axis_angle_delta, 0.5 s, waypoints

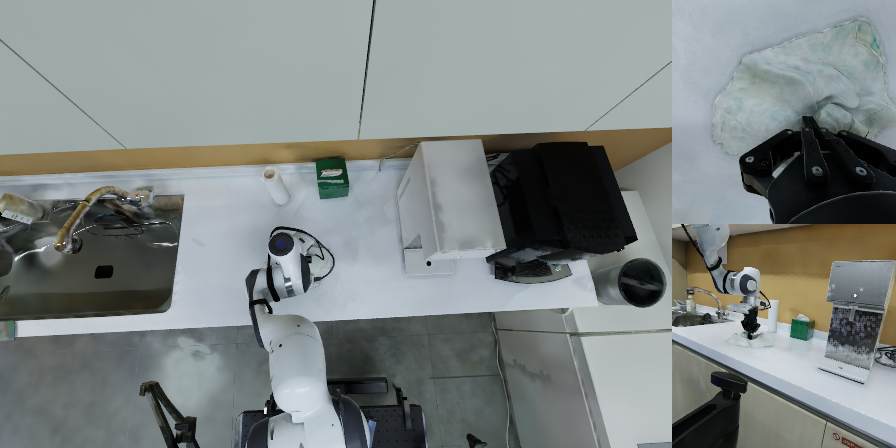R 660 111 23, 3 0 -100, 1 100 0, 0. Camera 452 -28 1140, 30 -1 -95, -3 -100 0

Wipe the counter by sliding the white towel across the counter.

position: 3.3 -9.2 -1.3; rotation: -0.01 0.84 0.54 2.3; gripper: 0.0
